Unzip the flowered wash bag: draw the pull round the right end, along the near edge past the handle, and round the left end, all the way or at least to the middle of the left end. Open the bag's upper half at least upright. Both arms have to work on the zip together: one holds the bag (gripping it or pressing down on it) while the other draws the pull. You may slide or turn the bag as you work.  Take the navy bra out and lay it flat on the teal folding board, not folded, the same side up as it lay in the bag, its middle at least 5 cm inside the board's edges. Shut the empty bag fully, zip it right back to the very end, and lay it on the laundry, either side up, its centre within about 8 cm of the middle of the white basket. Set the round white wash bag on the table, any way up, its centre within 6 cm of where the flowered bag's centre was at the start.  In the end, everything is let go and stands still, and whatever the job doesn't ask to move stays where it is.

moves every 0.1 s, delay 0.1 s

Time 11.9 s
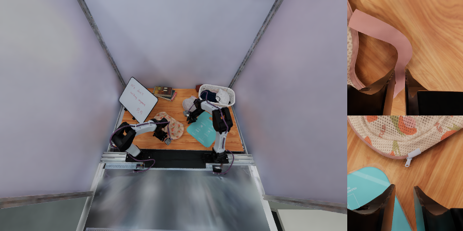C559 R531729365430566472462499592026 L467741335512599489438499421010

R492493493496496503500
R494492493496498503500
R495491493496498503500
R495491493496499503500
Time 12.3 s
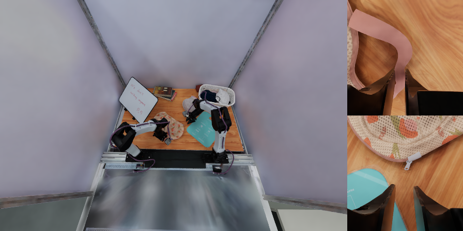C559 R529730365431565470459498591026 L468741335512599489438499421010

R495491493496499503500
R495492493496499503500
R496494494497499502500
R497496496
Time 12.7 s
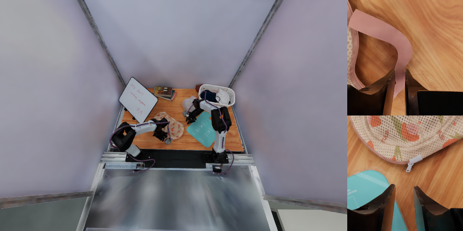C559 R529728364430564468458499591026 L468741335513599489438499421010

R498498498
R499500500
hold
hold
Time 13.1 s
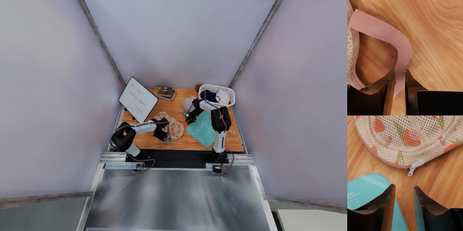C559 R528727363430563466457501590026 L468741335513599489439499421010

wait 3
R499508503
R498515505
R496524507501499499500
R494527507501498499500
R494526508502498499500
R495518508503498499500
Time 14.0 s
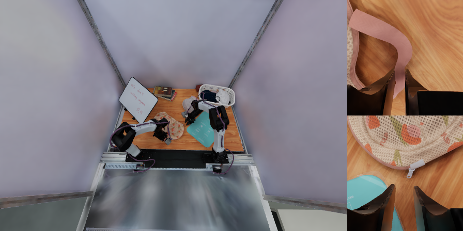C559 R527734363431562464456503590026 L468741335513599489439499421010

R494512508504499499500
R493508508505499500500
R494507507504500499500
R495507504503500499500
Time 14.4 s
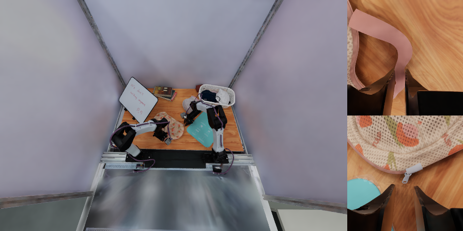C559 R525737364431563464455502589026 L468741335513599489439499421010

R495507502
R496506502
R496506499
R497506496
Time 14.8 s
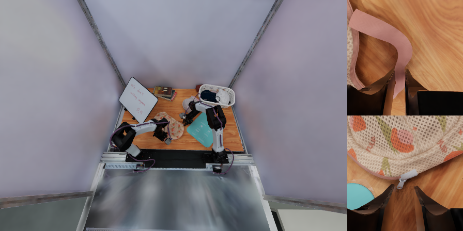C559 R523738365431563464454500589026 L468741335513599489439499421010

R498506495
R500505495499502498474
R503505495499502498474
R504504497499502498484
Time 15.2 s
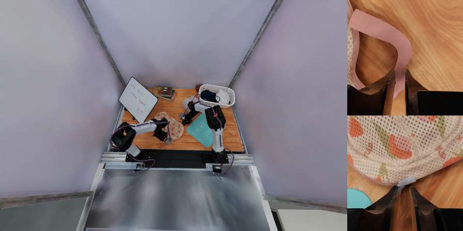C559 R521739364431563464454499589013 L468741335513599489439499421010

R504504497500502498490
R504503497500502498490
R504503497500501498490
R504503497
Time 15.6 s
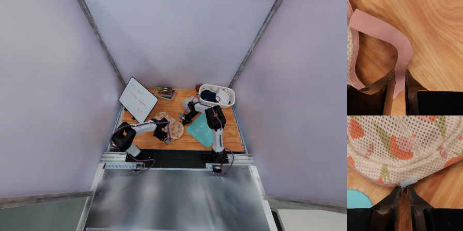C559 R521739364430563465455499589010 L468741335513599489439499421010

R504503497
R504503497
R504503498
R504503497
R504503497
R504503498
R504503498
R504501498 L501493504500497500490
R504498497 L502486507500494500490
R504496498 L507477513500489500490
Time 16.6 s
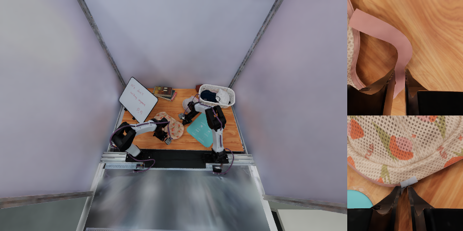C559 R521739364430563465455499589010 L468740336514598489440499420010

R504494498 L509471517500486501490
R504494498 L512475521499484502490
R504494498 L513481523498483503490
R504494499 L514492524498485504490
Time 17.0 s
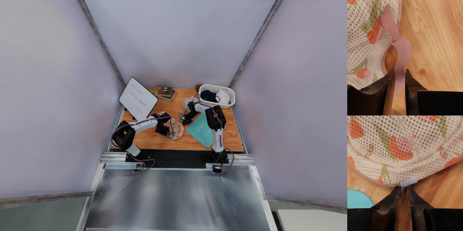C559 R521739364431563465455500589010 L474732343517598493449502414010

R503494500 L515498525497486503490
R503494500 L513505521498488502490
R503495500 L510512517498490501490
R502495499 L504516506498492502490
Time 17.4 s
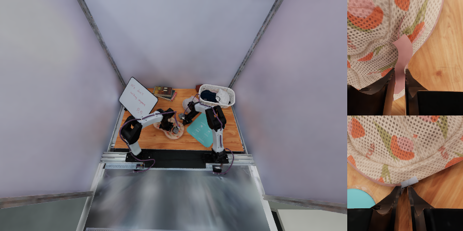C559 R522738364431564465455500589010 L480732350515599492455499411010

R501497499 L502518500497495502490
R504498496498499502490 L500515497498491502490
R507499493497497504490 L498515496497486502491
R508499490495496508490 L497514495496478502491
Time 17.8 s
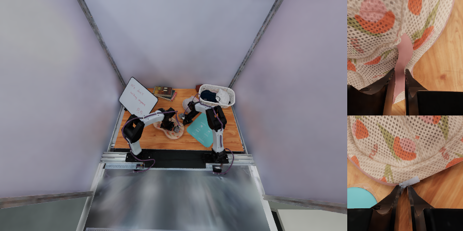C559 R522738363432564465454500589010 L481733352515599492457499410010

R508499489493496512490 L496514495495471503491
R505499489491503516490 L497514495494470503491
R501501489489511520490 L497514496494471503490
R497504488489518520490 L496514497493472504490
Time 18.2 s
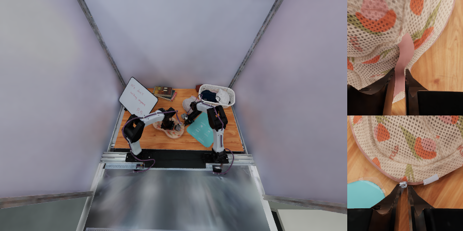C559 R525737361429559462452499588010 L482733352516598493471498404010

R494502490490523519490 L495514497493473504490
R490494497494526518490 L494514497492471504490
R489495504496526517490 L491514497491468504490
R487495510497525517490 L490514497489465504490
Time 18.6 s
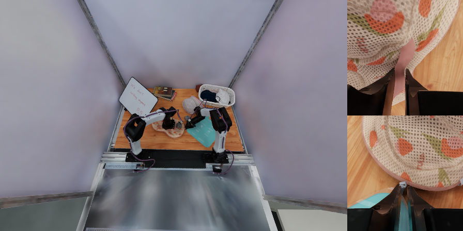C559 R526739354416546472469501595010 L484733352518598493485495401011

R486494514498523517490 L489513499489463504490
R485494516499520514490 L489513500489461504490
R484494515500518511490 L490513501490460504490
R483495515501515507491 L490513501491459503490
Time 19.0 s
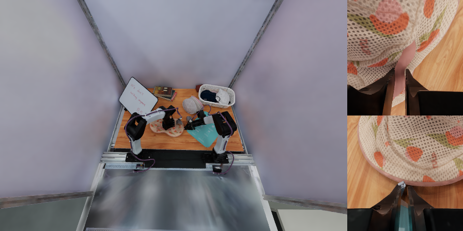C559 R524739354407536491491501600010 L484734351521597489508487401011

R483495514501514505491 L489513502491459503490
R483495512501512503491 L490513502492459503490
R483496511501511503491 L490514502493460503490
R483496509501510503491 L491514501494460503490
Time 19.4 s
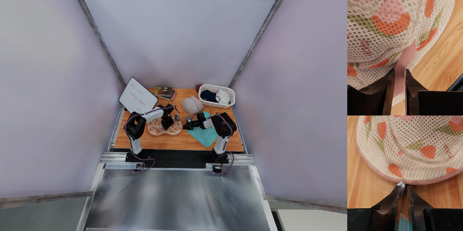C559 R520738356406534503503502600010 L483733351526596488536479409011

R482497508501509503491 L490514500495461503490
R481498506501509503491 L490514500496460503490
R481498506501508503491 L490514500497460503490
R481500505501508503491 L490515500497460504490
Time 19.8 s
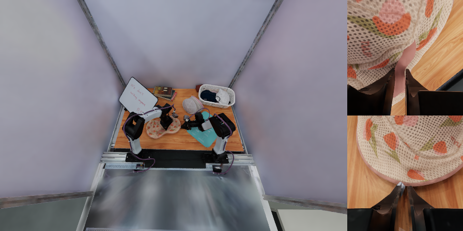C559 R516737357406534510512502599010 L483733351529595492559475423011

R481501504501507503491 L489515501497459504490
R480502502502508503491 L488515501497459504490
R479502501502509503491 L487515502498459505490
R478501499502510503491 L487515502498460505490
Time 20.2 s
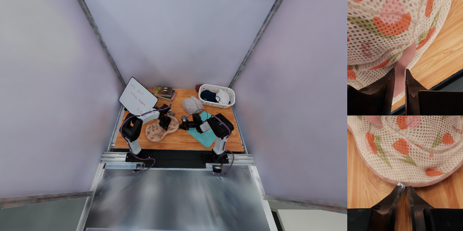C559 R511737357407534517518502598010 L483733350533594497577472444011

R479500499503511504491 L486515503499463506490
R482499500503510504491 L485515503499467507490
R484498501503508505491 L485516504499471507490
R486497503504506506491 L485516504500474507490
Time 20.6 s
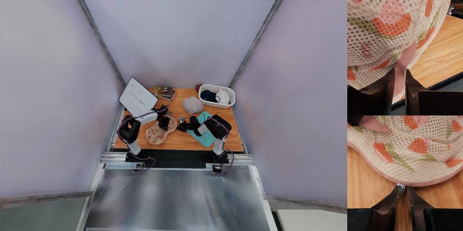C559 R506738355409535524526503596010 L483733349534594503588470464011

R486498502504504506491 L484516503500476507490
R486497501504503507491 L483516502500477508490
R486496500505502507491 L482516503500478508490
R487496499504501507491 L482516503500480508490
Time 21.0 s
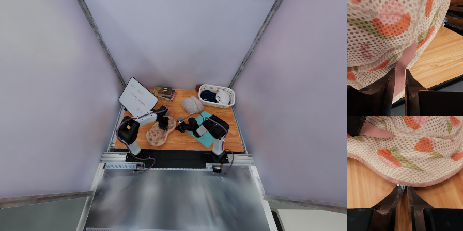C559 R503739355410534528530503595010 L483734349533594507592469476011

R489496499504501506491 L482516502500483508490
R491496500504500505491 L483516502500486508490
R493497501504500505491 L483516502500487508490
R494497501504500505491 L483516502500489508490
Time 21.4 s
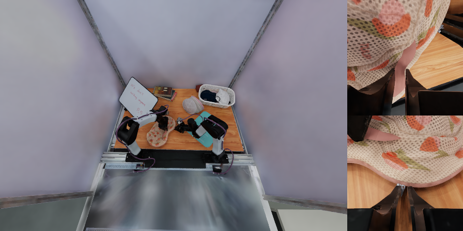C559 R501738354410532529531502595010 L483734349533594509593469482011

R494497501504500505491 L482516501500489508490
R495497501504500504491 L482516501500490508490
R495496501503500504491 L482516501500490508490
R496496502503500503491 L483515501500490508490
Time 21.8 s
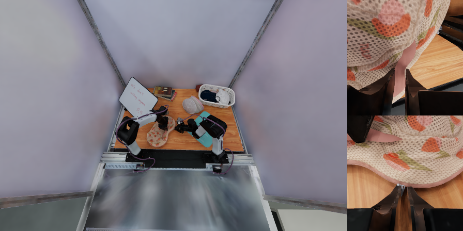C559 R501739354409530529531502595010 L483734349533594509594469483011

R497496502502500502491 L483515501500490508490
R498496502 L483515501500490508490
R498497501 L483515500500491507490
R498497501 L483515500500491507490
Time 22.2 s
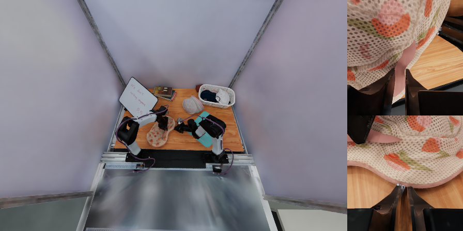C559 R500738354409529530532502595010 L483734350532594510594470484011

R498497501 L483515500500491507490
R499497501 L484515500500491507490
R499497501 L484516500500491507490
R499497500 L484516500500491507490
R499497500 L484515500500491507490
R499497500 L484516500500491507490
R499497500 L484516500500491507490
R499498500 L484515500499491507490
R499497500 L484515500499491507490
R499498501 L484515500500491507490
R499498500 L484515500500491507490
R499498501 L484515500500491507490
R499498500 L484515500499491507490
R495498497501497502491 L484515499499487507490
R490498494502494504491 L485514497499483507490
R484498488502494505491 L487513495499478507490
R479498483502494506491 L488512493500475508490
R479497480501500504491 L489512496500474508490
R483498479500506502491 L489512499500475507490
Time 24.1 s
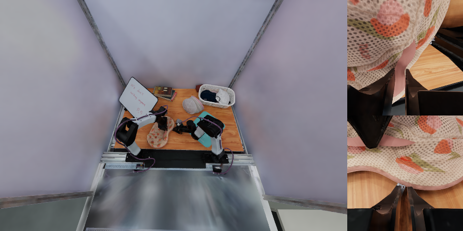C559 R496738351407525526527500596010 L483734349530594513595470495011

R489499481499507499491 L491511502501477505490
R496500483499504497491 L493511504501478504490
R502500482498498496491 L494510506502479504490
R506500479497493494491 L494509508502479504490
